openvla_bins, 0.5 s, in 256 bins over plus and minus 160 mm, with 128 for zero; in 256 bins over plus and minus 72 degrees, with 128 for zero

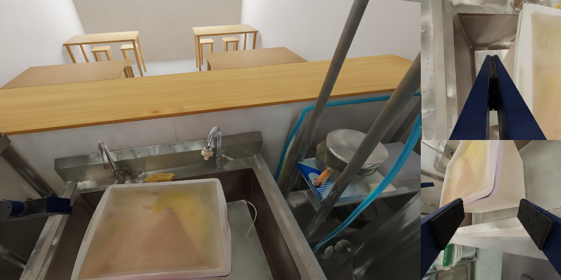R 104 422 564, -61 8 78, 71 49 51, 68. L -523 259 736, 9 35 93, 98 -19 -3, 0. Base. Camera 1032, -2 -76 -65

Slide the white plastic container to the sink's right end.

128 128 128 128 128 128 197 128 128 128 128 128 128 0 148 130 127
